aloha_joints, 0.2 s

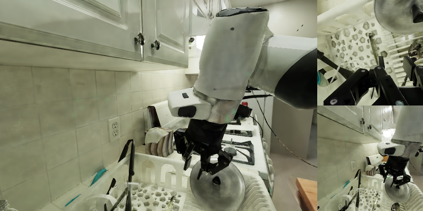R joints 34 -3 -7 -143 -34 142 -23, 457 177 177, 25 -23 -94, -94 17 -29, 35. Camera 362 529 401, 47 -87 -17, -88 -48 -2
[0.595, -0.057, -0.125, -2.491, -0.596, 2.487, -0.406, 0.39]

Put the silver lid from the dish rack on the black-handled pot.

[0.599, -0.171, -0.077, -2.584, -0.720, 2.390, -0.167, 0.40]
